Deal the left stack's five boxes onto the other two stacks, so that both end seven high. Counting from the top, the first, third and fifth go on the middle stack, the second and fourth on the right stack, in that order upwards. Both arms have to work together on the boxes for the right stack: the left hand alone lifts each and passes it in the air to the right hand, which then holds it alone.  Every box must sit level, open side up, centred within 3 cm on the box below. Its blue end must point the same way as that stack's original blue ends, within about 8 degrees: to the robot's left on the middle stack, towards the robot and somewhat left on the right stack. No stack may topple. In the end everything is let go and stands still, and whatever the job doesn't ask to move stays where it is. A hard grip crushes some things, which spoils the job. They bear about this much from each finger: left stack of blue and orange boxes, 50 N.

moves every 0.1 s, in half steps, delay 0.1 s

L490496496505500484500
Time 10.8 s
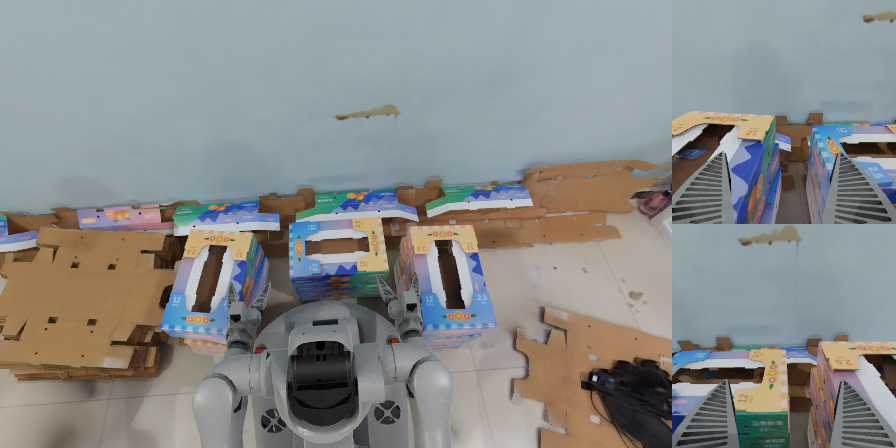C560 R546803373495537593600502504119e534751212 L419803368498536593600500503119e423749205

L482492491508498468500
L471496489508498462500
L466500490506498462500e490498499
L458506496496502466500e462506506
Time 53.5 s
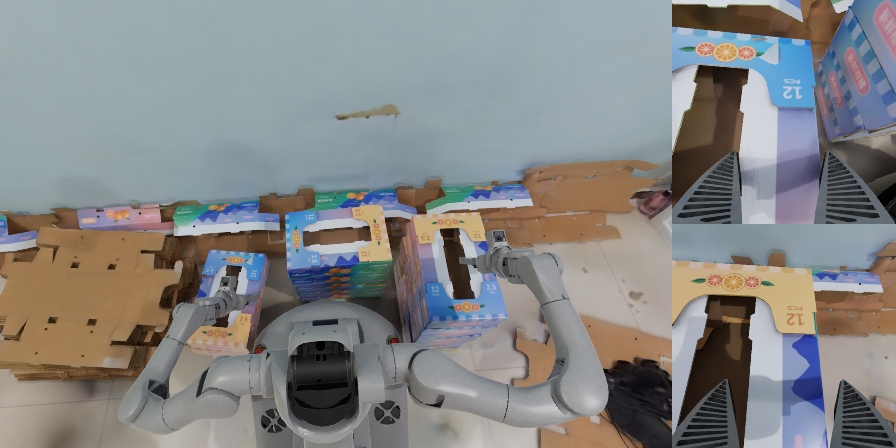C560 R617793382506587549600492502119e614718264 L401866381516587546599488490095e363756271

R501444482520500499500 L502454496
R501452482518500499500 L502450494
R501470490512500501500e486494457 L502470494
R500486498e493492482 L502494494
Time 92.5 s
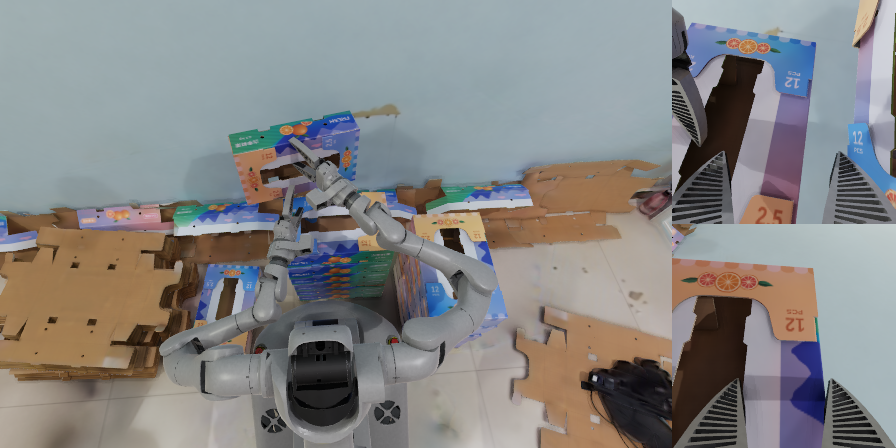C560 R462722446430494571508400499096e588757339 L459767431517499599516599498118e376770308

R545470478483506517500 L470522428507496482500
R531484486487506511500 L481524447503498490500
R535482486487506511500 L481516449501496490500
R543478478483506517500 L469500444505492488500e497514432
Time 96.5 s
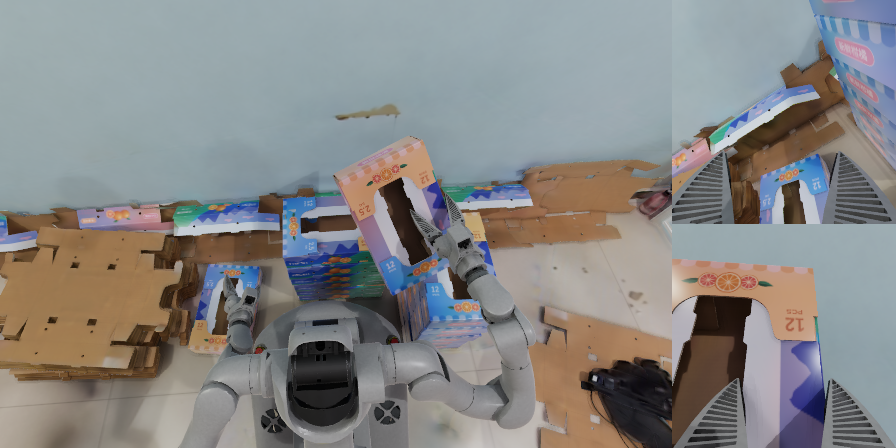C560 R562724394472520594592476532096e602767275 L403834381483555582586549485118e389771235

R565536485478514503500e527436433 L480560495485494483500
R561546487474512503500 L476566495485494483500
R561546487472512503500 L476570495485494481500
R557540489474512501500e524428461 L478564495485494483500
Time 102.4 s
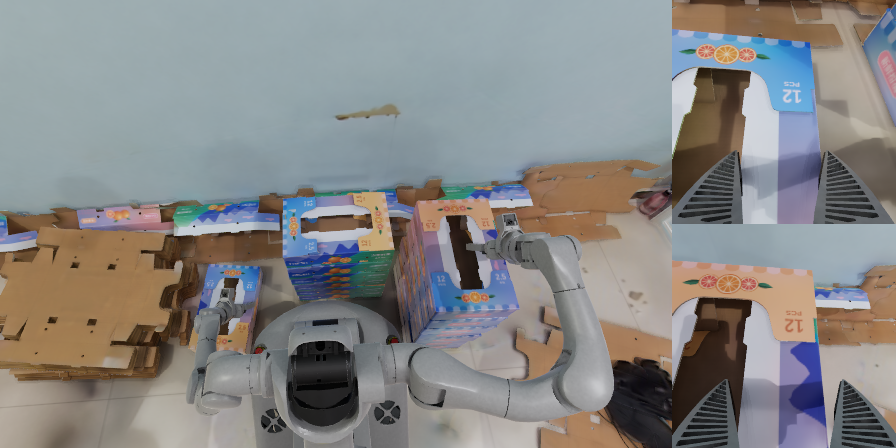C560 R618775386507587548600491502119e615711272 L386916387513587547599489493093e388787283

R500492496504502500500 L500502496500500500494
R500486494510504501500 L500504496498500500504
R501472488518506501500 L500496496
R499460484524510501500 L500488496
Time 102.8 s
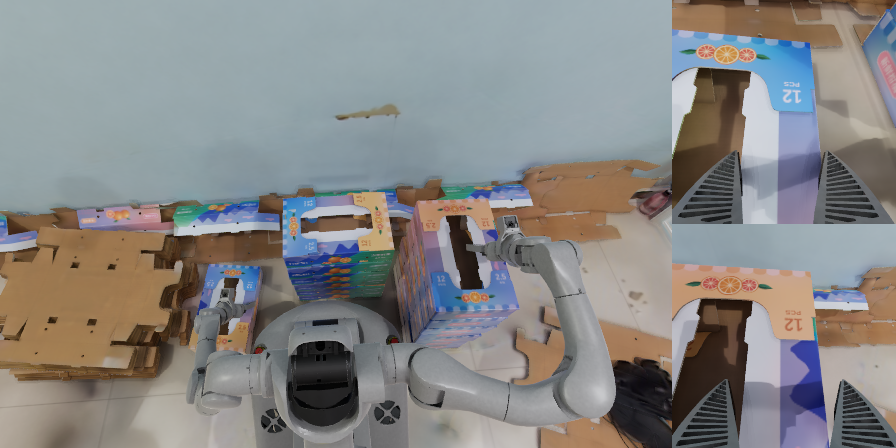C560 R618774384507585552600492500119e614712265 L387915387513588546599489493093e388787282

R501446480530512502500 L498470498
R503440476534514500500 L496458498
R503442478532514500500 L496450498
R501448480530512502500 L496446498
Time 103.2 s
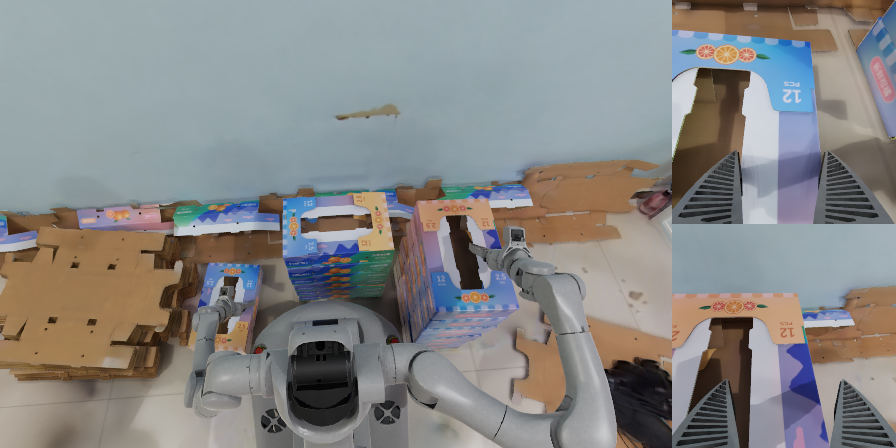C560 R618764380512573567599493490119e610715249 L387908387514588546599488493093e387787279

R501470490518506501500 L494466498
R500486498508502500500e489506479 L494488498
Re496496494 L494498498
L496498500
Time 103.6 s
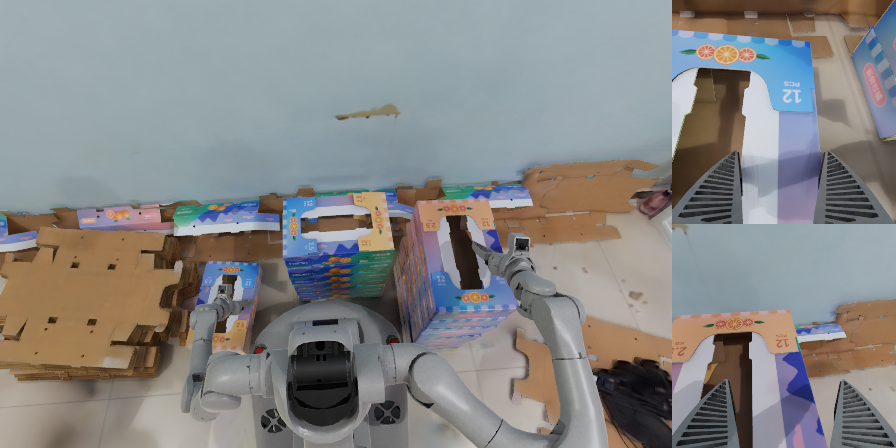C560 R618760379514568572599495486119e606718241 L387904387514588546599488492093e386786277

L496498502
L496498502
hold
hold
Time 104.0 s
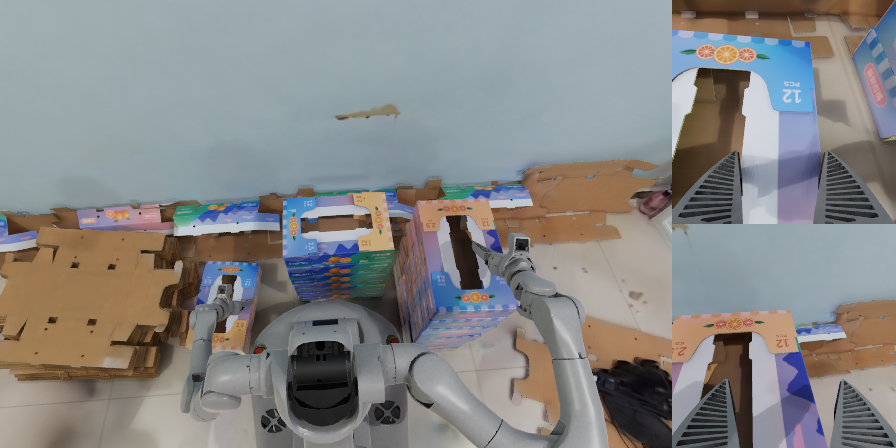C560 R618760379514568572599495486119e606719240 L387904387513588546599489493093e386786277

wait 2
R474496501506496506500 L502488500502498502500
R446492503511492513500 L504478502
R433488509515490517500 L512476499504498502500
R429488512515490517500 L512474499506496504500
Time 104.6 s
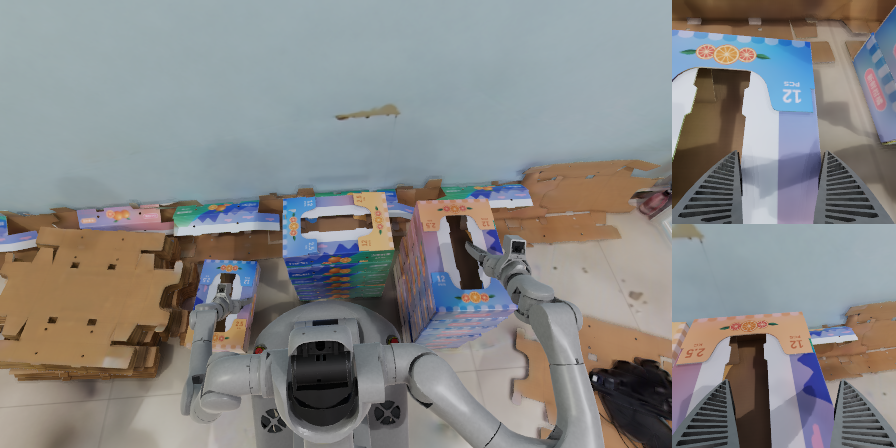C560 R610760379507565576600501490119e604721238 L386901388511587547599490494093e386786275

R427486512515490517500 L516476497508496506500
R454488508511494511500 L516488495
R453490510511494511500 L512490495504498504500
R439492511513492515500 L508482498504496506500
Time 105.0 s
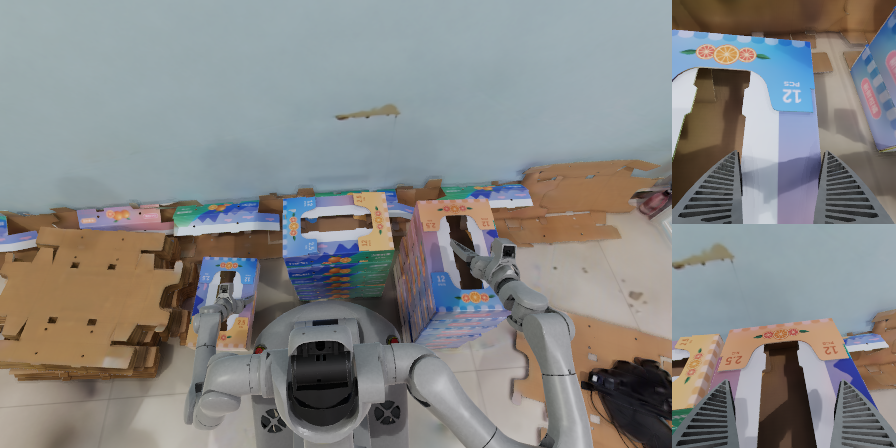C560 R597759381495558581599512497119e602729235 L388896388507585552600495496093e389788269

R427490512515490519500 L512478499506496508500
R457490510509494510500 L508488498504498504500
R457490510509494510500 L508490496504498504500
R439492511511492515500 L506482500506496508500
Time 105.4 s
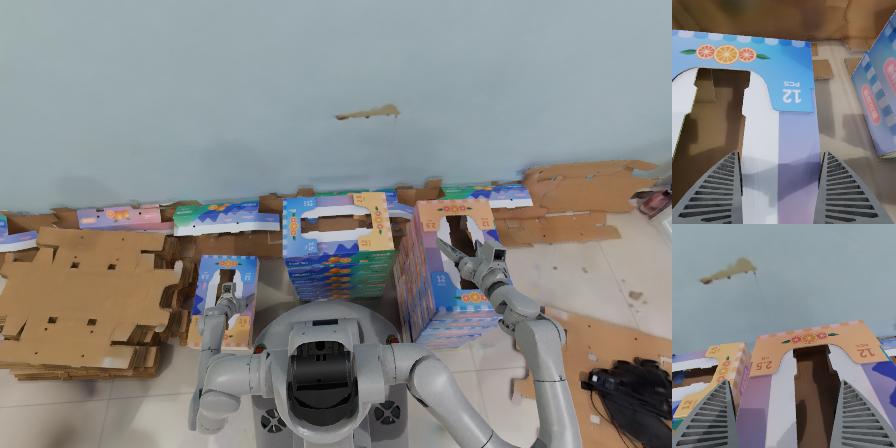C560 R586758383485551584598522504119e599735233 L390892388502584555600499498093e392789265

R425490512513490519500 L510480501508496508500
R456488508509494510500 L512490497504498504500
R456490508509496510500 L510488497504498504500
R439492511511492515500 L508482500506498508500
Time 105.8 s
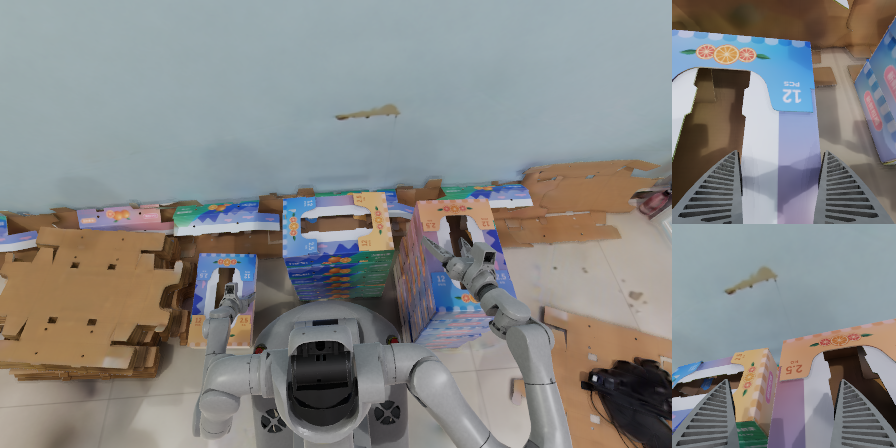C560 R574758384476544587595531511119e597741233 L391888389497581558600503501093e395790262

R425490512513490517500 L512480499506498508500
R454488508509494510500e490518497 L510488499506498504500
R454488508507494512500e492514500 L508486498506498506500
R440496507507492514500 L506482498506498508500
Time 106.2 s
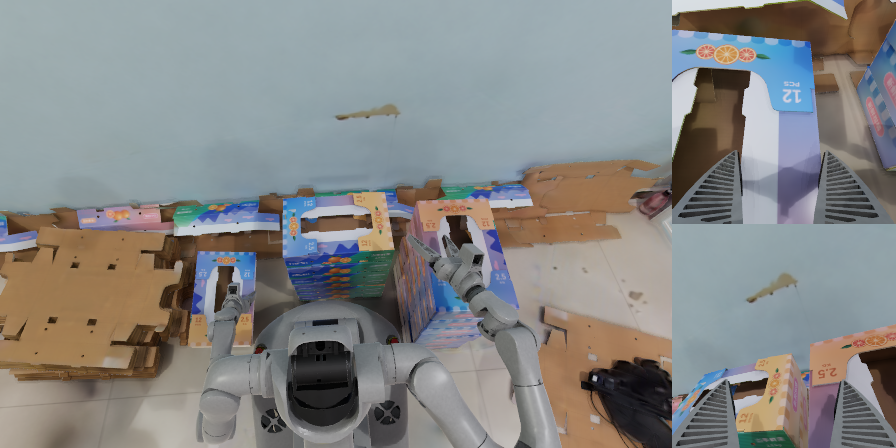C560 R562757386467536587590539518119e594747232 L391885389492579561600508503093e398790259

R425494508509490516500 L510476501506498508500
R452490508507494510500 L506484500504500506500
R454490508507494510500 L506484498506500506500
R438494507507492514500 L504480498506498508500
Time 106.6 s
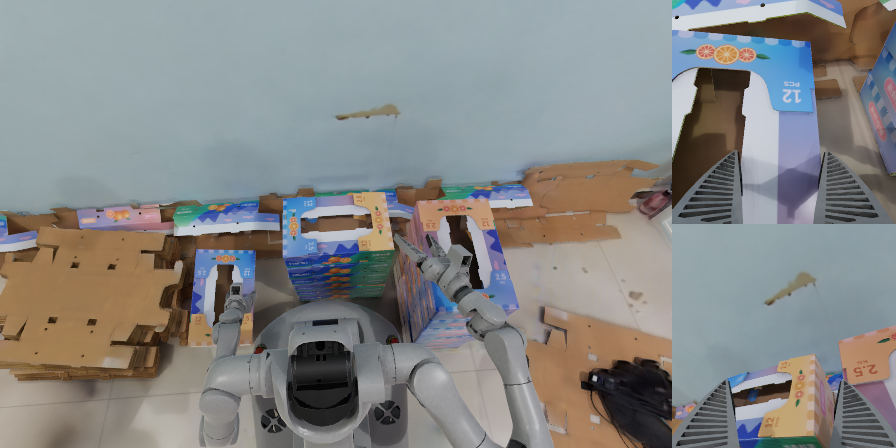C560 R550757387460529587585546524119e592752233 L392881389487577563599513504093e401790256

R425490508509490518500 L508476498506498508500
R450488507505494512500 L506484498504498506500
R450488505505494510500 L502484496504500506500
R436494505505492514500 L502478498506500508500
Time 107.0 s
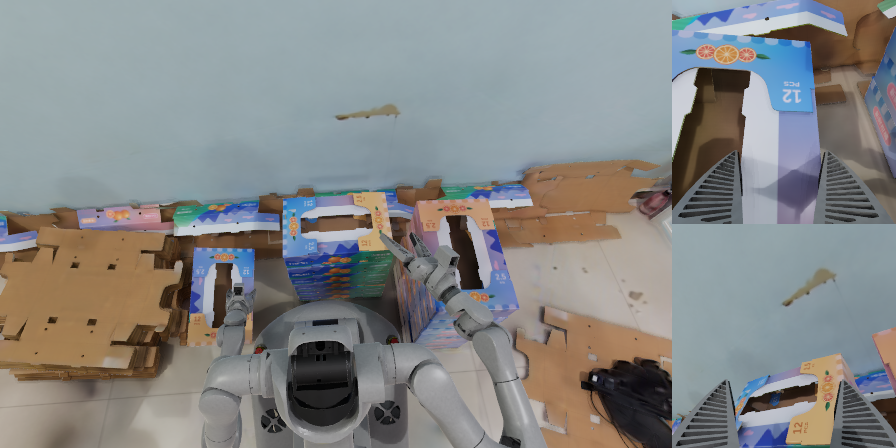C560 R538756388453521585579553530119e591757235 L393877388483574565598517506093e403790253

R426492506505490516500 L502472500505498510500
R450490505505494510500 L506482500504498506500
R452492506504494508500 L504482498504500506500
R438494505501492512500 L500478496503500510500
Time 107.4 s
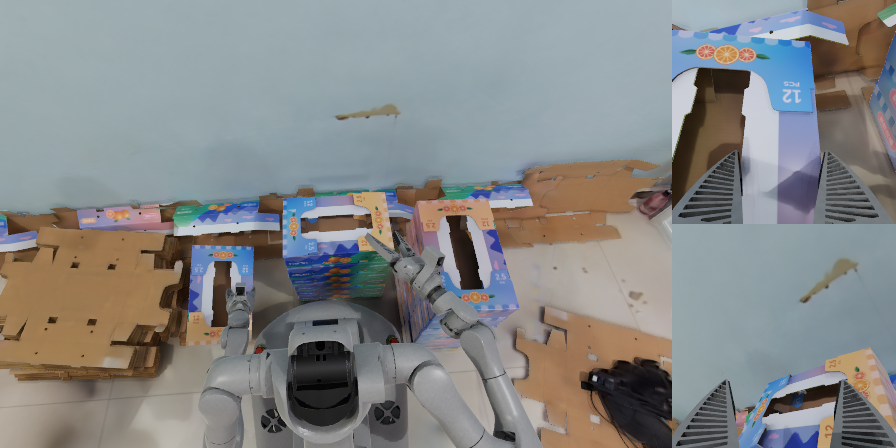C560 R527756388447515583572559535119e590761237 L393873388479571567597522508093e404790252

R426492504503490514500 L502472498505500510500
R450492505503494510500 L502482498504500506500
R452492504502496508500 L502482498504500506500
R438494503499494510500 L502476500505498510500
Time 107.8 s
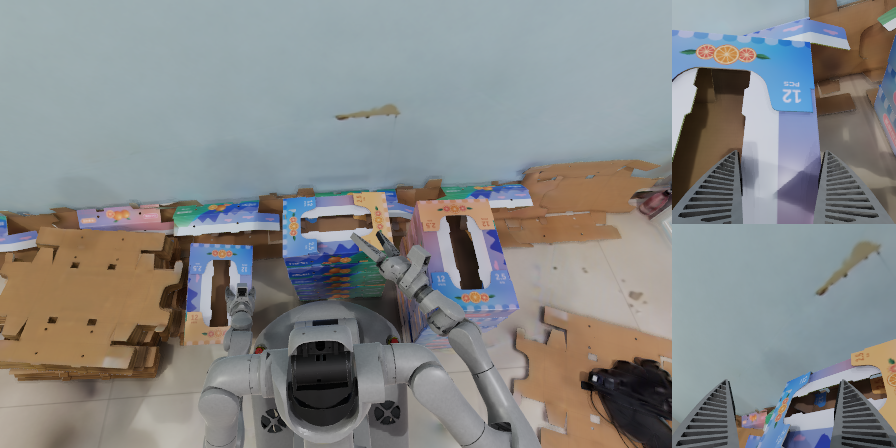C560 R514756389441510580565565539119e590765242 L392869388474568569596528509093e405790249

R426492502499490514500 L502472500505498510500
R452492504500492508500 L502480500504500506500
R454494504500494508500 L500480498504500508500
R438498503495494512500 L500476498503500510500
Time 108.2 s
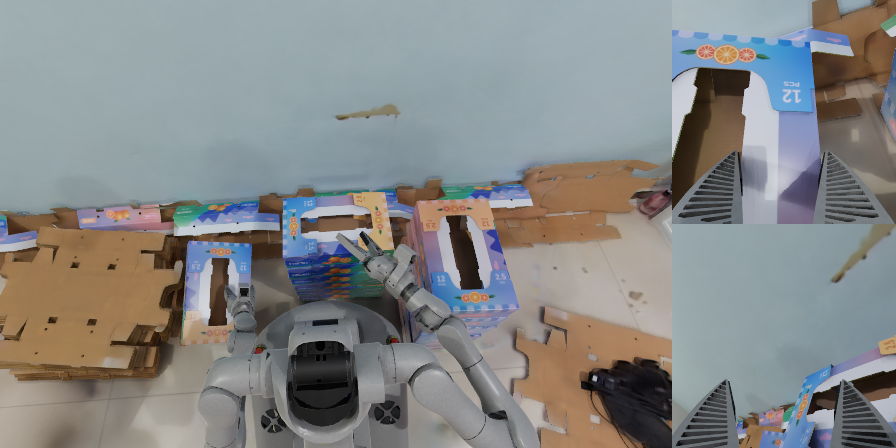C560 R502755388436506577557571542119e591769248 L392864388469564570594533511093e406790248

R430496502495492512500 L502472500503500510500
R452490502500494506500 L500480500504500508500
R452492502500494506500 L500482498504500508500
R436498499496492510500 L500476500503500510500
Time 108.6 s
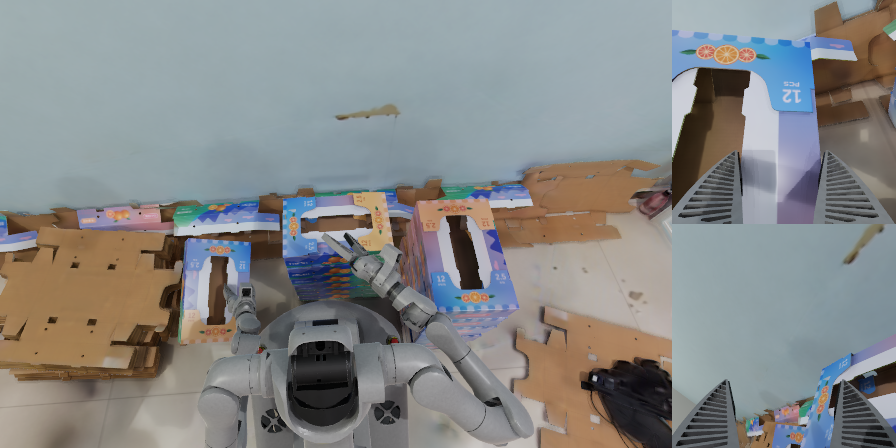C560 R490756388432504573550576542119e592773256 L392860387465561571591539512093e407789247

R428494500494490510500 L500470500503500510500
R456492506498494506500 L500480500502500508500
R454492504498494506500 L500482498502498508500
R440500501494494508500 L500478500503498510500
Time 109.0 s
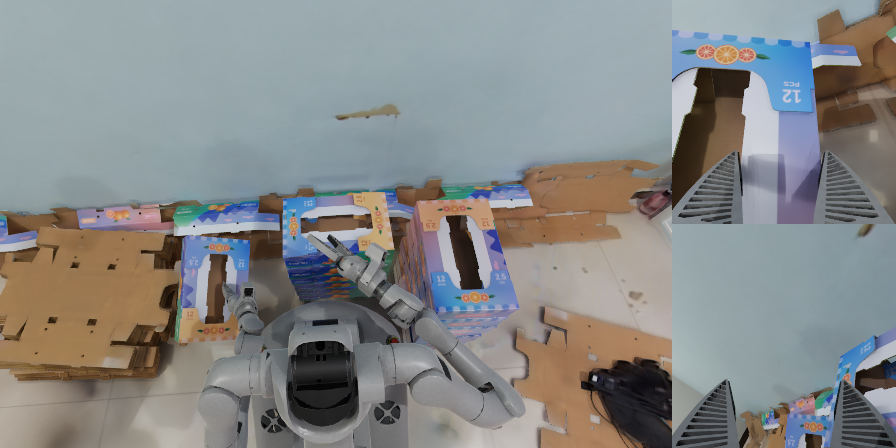C560 R477756387428503569542581541119e591778265 L392856387461557572589544513093e407789247

R432496501494492508500 L500472502503500510500
R456490506496494506500 L502482500502500506500
R456490506496494506500 L500482500502500508500
R438500499492492506500 L500478500503498510500
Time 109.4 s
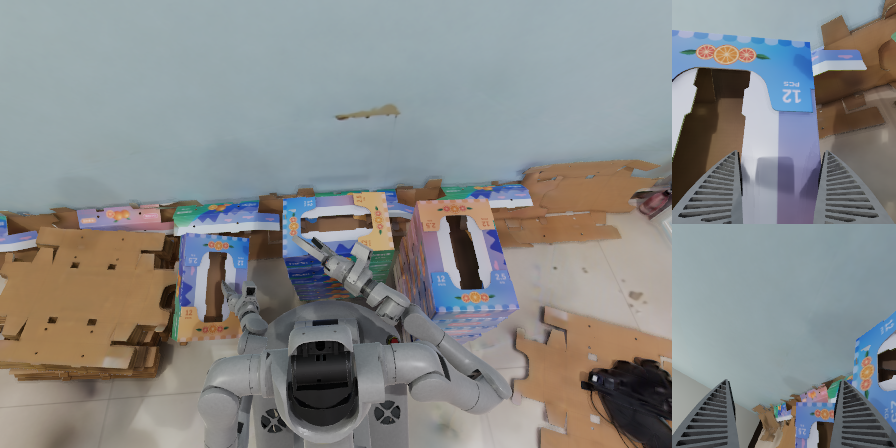C560 R465756386424503565536585538119e586784273 L391851388458554573586548515093e408790247

R430498498490492507500 L500472502503498512500
R454492502496494504500 L502480502502500508500
R452494502496494504500 L500480504502500508500
R436506495490492503500 L500474504503500510500
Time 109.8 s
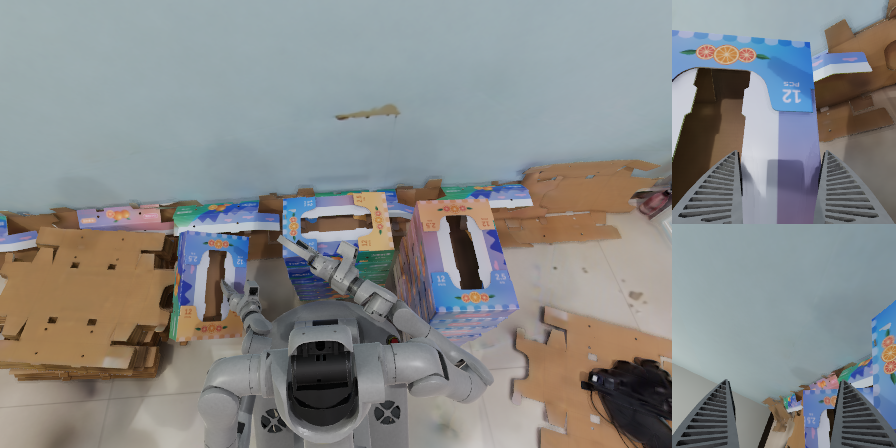C560 R455757385421504561531589535119e579790280 L391848387454551573583553516093e408790248

R428502494490490505500 L502470504503498510500
R452496500494494504500 L500478504502498508500
R450502499492494502500 L500480506504498508500
R436510493490492501500 L502474506503500510500
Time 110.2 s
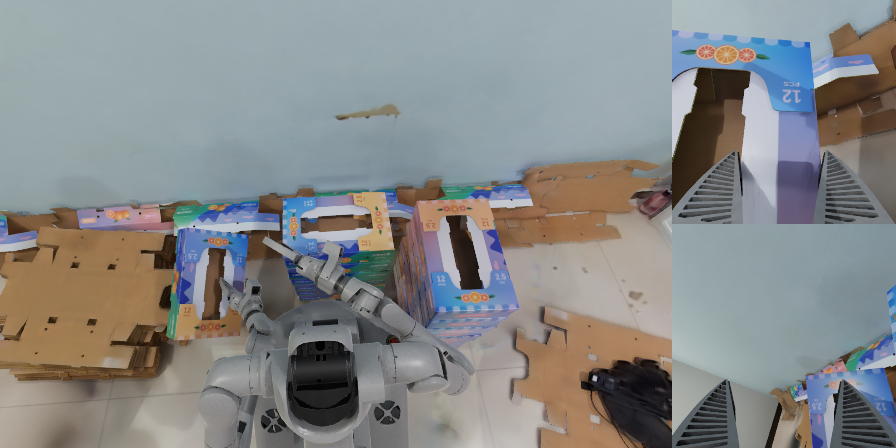C560 R442758383418506556527592529119e568795287 L391843388450546573579558518093e409791249

R426506490488490503500 L504474506503500510500
R450502497492492502500 L500480504502500508500
R450504495494492500500 L500480506502498508500
R436516491490492499500 L502474506503498510500
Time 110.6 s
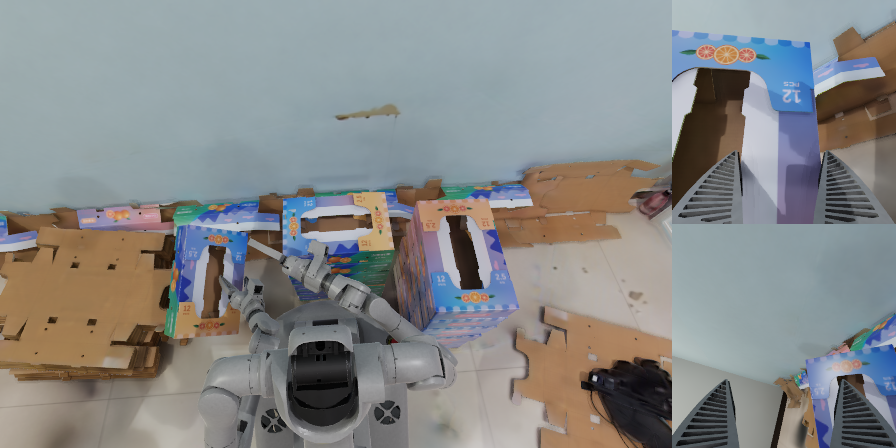C560 R430760381414509551524594524119e558798292 L391840388447542573576562519093e409791250

R428516490490490499500 L502472506503498512500
R452508496494494500500 L500482504502500508500
R450512493494494496500 L500482504502500508500
R438524491494492494500 L502476506503498510500
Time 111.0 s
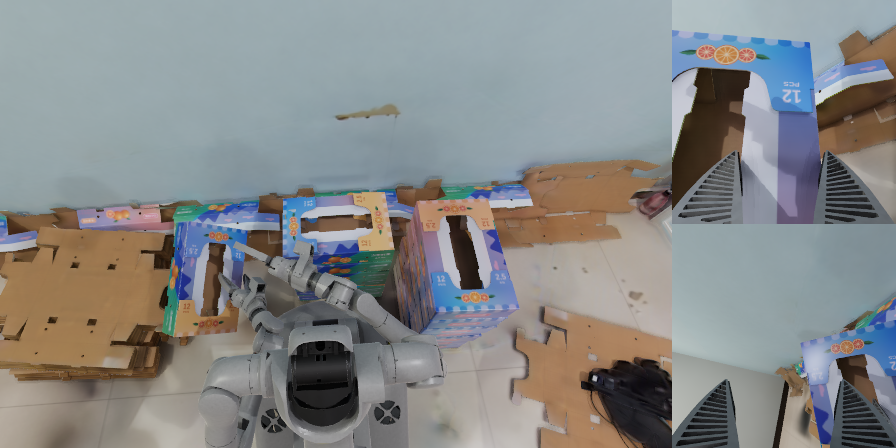C560 R419763379412513546523595519119e549799296 L391835389444538574572567520093e410792252

R430524492494490494500 L502474506503498512500
R452516496496494496500 L502484504502498508500
R454520494498494494500 L502486504502498508500
R446536491501494488500 L502482506501498510500
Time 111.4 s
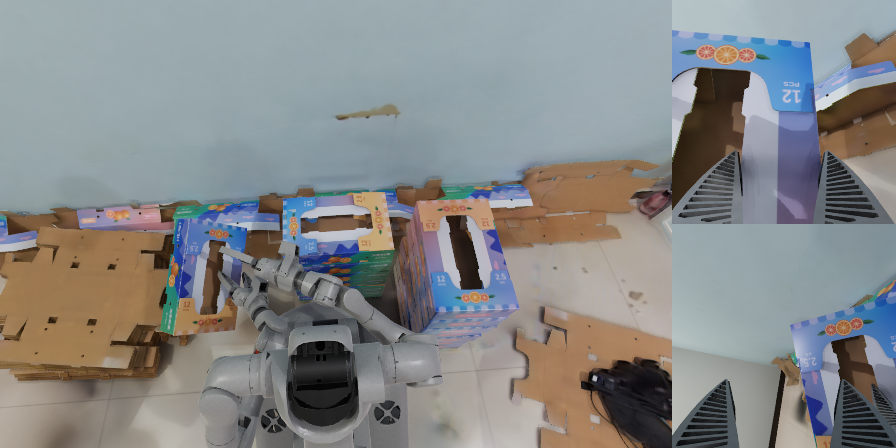C560 R408768377410517541526595517119e541799300 L392832390441533573567571522093e411793254

R436540491501492486500 L502480508501498512500
R456524496500494492500e479492529 L502486506502500508500
R460530498504496490500e485492529 L502494504
R456544500507496484500
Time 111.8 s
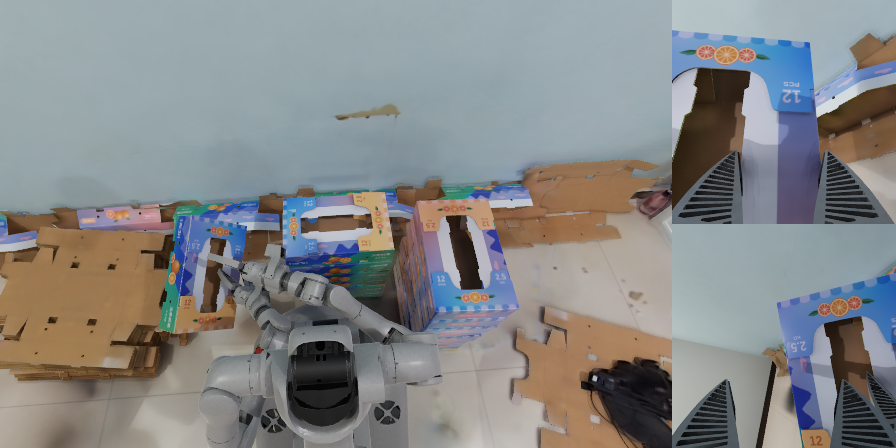C560 R398775375410523538532593519119e536798304 L392830390439530573564573523093e411794256

R452548500507496482500
R464532502507496486500 Le510502497
R470528502506496490500 Le512502497
R474530505506498490500 L502504498
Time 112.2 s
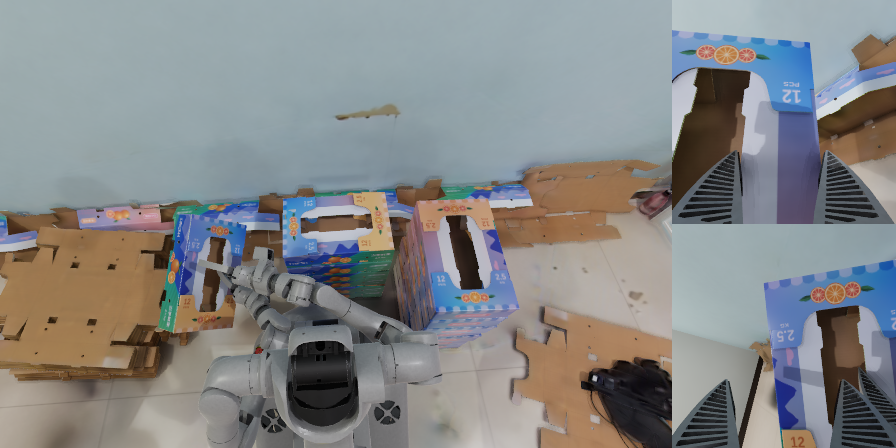C560 R390783376412530537540589523119e531796308 L392829391439529574563574523093e412794255

R476528503506498490500
R480522503504498492500
R484518503504498492500
R488516501504500494500
